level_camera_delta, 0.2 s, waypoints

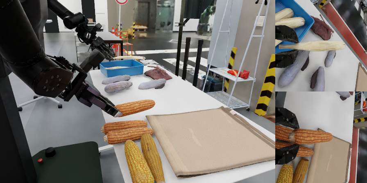R -70 331 582, 64 68 36, 48 1 -88, 43. L -160 282 1209, 74 66 -11, -40 31 -86, 18. Camera 426, 0 40 92, 100 0 0

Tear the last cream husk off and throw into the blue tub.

R473510475499523498489 L479513557487479505497
